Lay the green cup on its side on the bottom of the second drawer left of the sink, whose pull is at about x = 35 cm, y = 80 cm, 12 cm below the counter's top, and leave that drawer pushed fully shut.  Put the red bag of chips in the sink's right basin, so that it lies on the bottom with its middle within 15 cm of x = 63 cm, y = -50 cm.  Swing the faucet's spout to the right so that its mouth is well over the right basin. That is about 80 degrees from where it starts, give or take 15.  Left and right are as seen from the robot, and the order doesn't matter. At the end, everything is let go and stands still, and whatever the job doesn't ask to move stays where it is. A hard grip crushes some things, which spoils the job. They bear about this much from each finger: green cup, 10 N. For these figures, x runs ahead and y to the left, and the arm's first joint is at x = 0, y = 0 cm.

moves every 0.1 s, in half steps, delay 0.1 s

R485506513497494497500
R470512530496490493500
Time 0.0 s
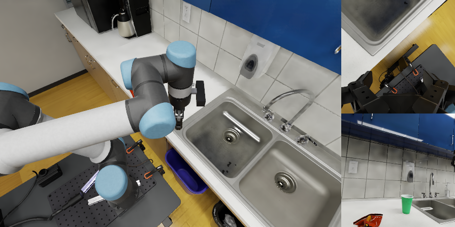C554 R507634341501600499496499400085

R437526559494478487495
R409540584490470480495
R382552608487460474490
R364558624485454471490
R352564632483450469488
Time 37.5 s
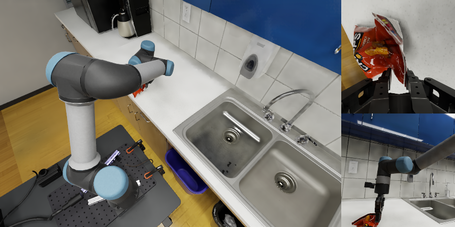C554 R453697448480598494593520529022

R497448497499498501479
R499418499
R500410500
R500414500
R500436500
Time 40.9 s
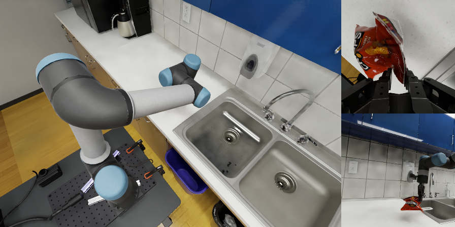C554 R512682398480598505596521480021

R670502348497546500490
R670502348499546501490
R670502348499546501490
R670502348500546500490
R671502349500546500490
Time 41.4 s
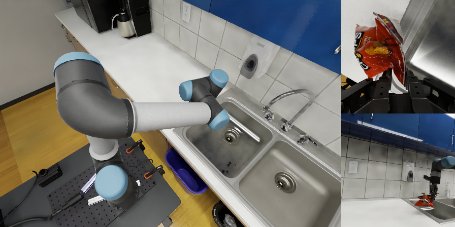C554 R537682376481598509588521458020

R671502349500546500490
R670504348500546500490
R670504348499548501490
R667504345499548501490
R666504343499548501490
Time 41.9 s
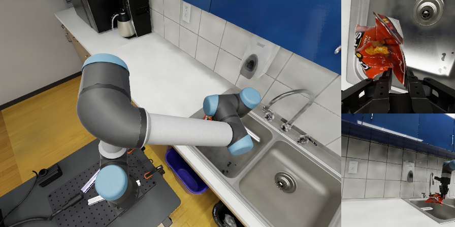C554 R563682354484598513576521438020

R663504340500538500490
R661504337500530500490
R658506335500518500490
R657506333500510500490
R654506330
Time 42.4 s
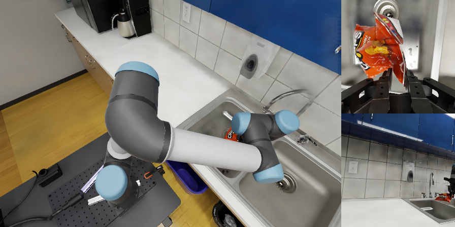C554 R587682330487598516564520426020

R651506327
R649508324
R646508324
R644508322
R644510322
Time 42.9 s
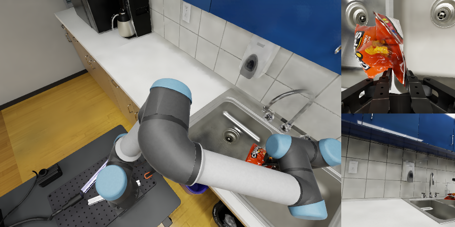C554 R610682305487598516564520426020

R641528325
R638546331
R616592356
R594634381
R561668418
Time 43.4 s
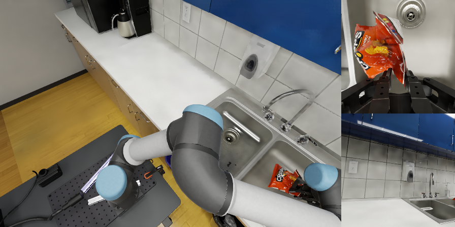C554 R630689281487598516564520426020

R537688448
R520680471
R508666485
R502642493
R499624496
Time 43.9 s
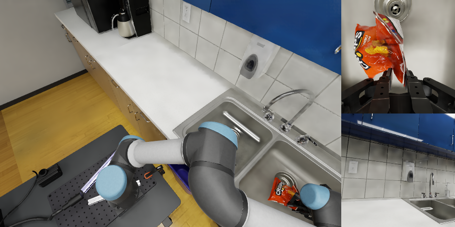C554 R635713275488598516564520426019

R497600497
R496584498
R496560498
R496542498
R496528498
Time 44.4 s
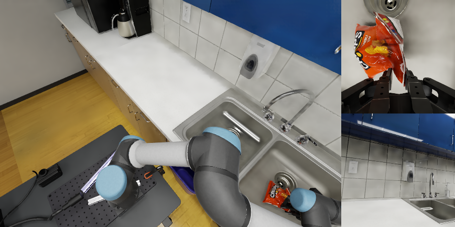C554 R635725275488598516564520426019

R496518498
R496514498
R496510498
R496508498
R497504497
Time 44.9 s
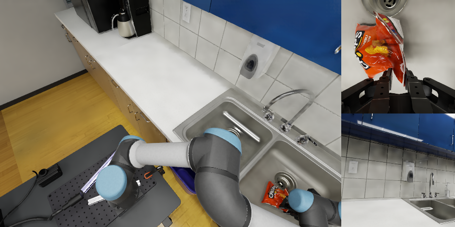C554 R635727274487598516564520426019

hold
hold
hold
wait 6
R501494501500500500537
R503492500500500500537
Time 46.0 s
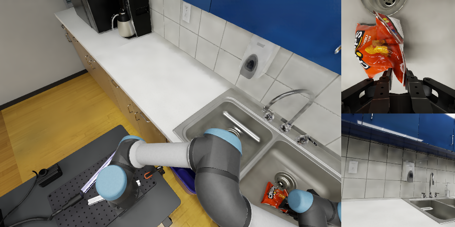C554 R635728274487598516564521426019

R503492500500500500537
R503492500500500500537
R506472497500500500535
R507452493500500500520
R506408497500502497505
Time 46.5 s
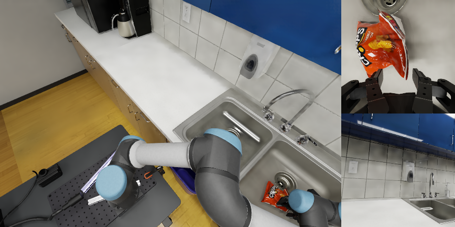C554 R635726274486598516563521426056

R500368503502504493500
R483340529503506489500
R466322552505508482500
R448328589510514472500
R435340620512518462500
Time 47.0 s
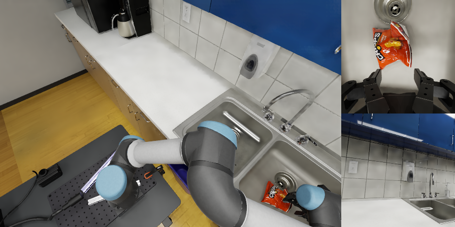C554 R633708276490598517563519424056

R428358648515522451500
R423374666517526444500
R419388680520526442500
R416396685520528439500
R414402689522526440500
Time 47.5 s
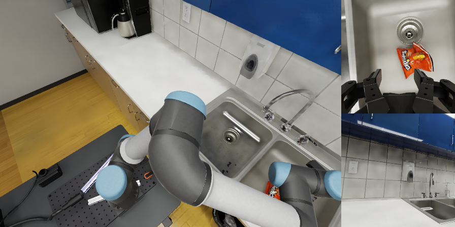C554 R622685300520595525556509418056

R414404692522526440500
R414404692522526440500
R413404693522526440500
R413404693520528439500
R414406692520528439500
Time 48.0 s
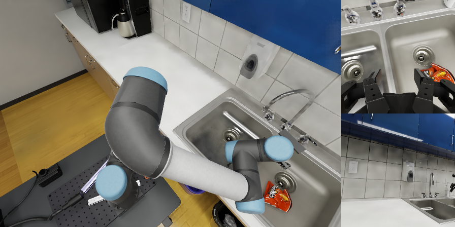C554 R611671328552581528545502411056

R423410690520526442500
R433412686520526444500
R451426670516518458500
R467438653510512472500
R483456622507506483500
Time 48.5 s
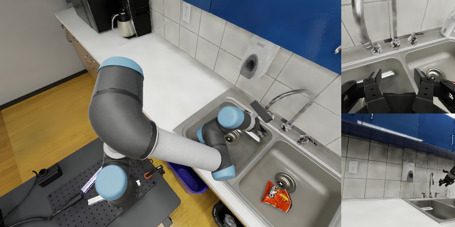C554 R601659355575561527534499406056

R493470595503504492500
R499482562
R502490538
R502496523
R501500513
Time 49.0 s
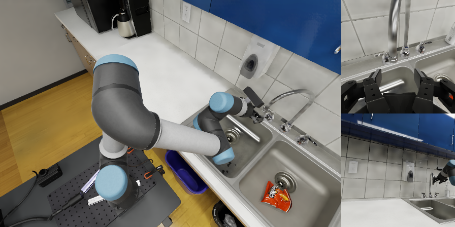C554 R601655366578557526532499405056

R500502508
R500502506
R501502504
hold
hold
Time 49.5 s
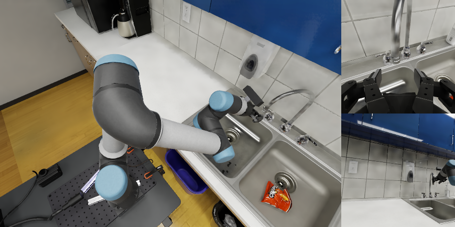C554 R601655367578557526532499405056

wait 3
R521498508
R542498516
R573500531
R598500541
R603502507500496500500
R598502469500492500500
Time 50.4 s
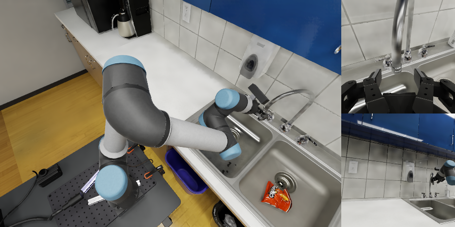C554 R610655371578557526532499405056

R582502418501484501500
R570502378501478501500
R568500354501474501500
R570500341500470500500
R581498342500466500500
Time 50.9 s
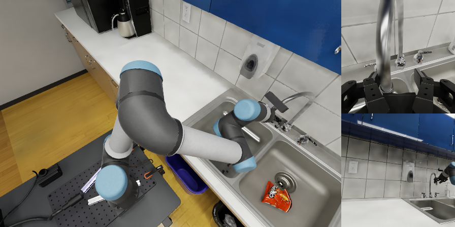C554 R622655356574558534542500409056

R592498345500464500500
R609498354500464500500
R621500365500464500500
R635500381500464500500
R646500393500464500500
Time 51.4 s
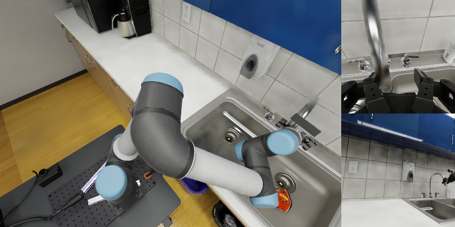C554 R638655335567558547558500418056

R646500415500468500500
R641500430500470500500
R616500450501476499500
R593500463501480499500
R546500464501486499500
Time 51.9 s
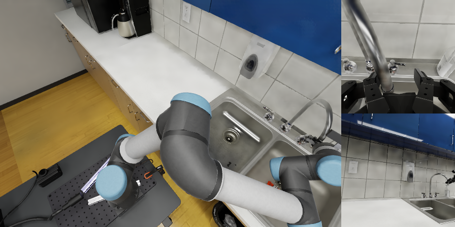C554 R658655325559558557570499429056

R506500459500492500500
R462500443
R429502427
R414500422
R408498421
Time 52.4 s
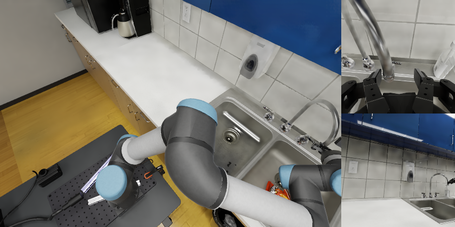C554 R657655318557558559573499431056

R421498436
R435498448
R455498465
R472498477
R482496486
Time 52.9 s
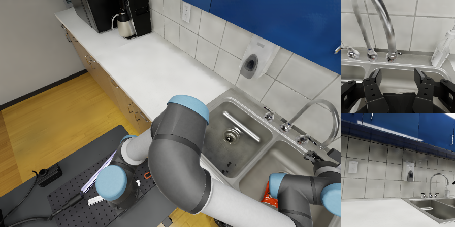C554 R646655309556558559573499431056

R491496492
R495496497
R499498499
hold
hold
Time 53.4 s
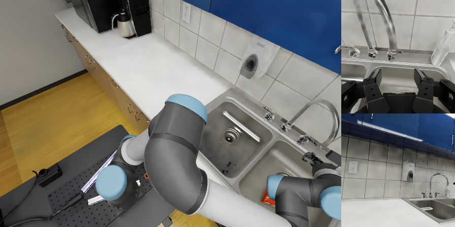C554 R645655308557558559572499431056

hold
hold
hold
hold
hold
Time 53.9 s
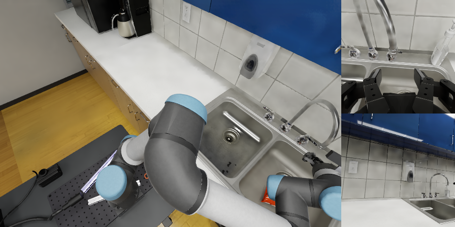C554 R645655308557558559572499431056

hold
hold
hold
hold
hold
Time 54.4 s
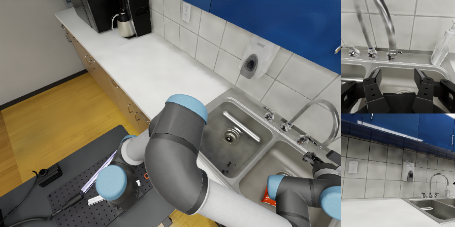C554 R645655308557558559572499431056

hold
hold
hold
hold
hold
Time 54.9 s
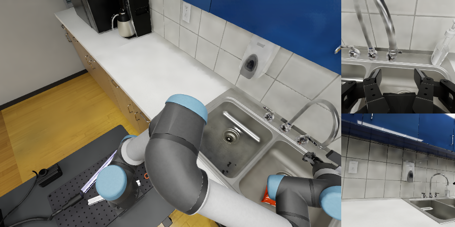C554 R645655308557558559572499431056

done
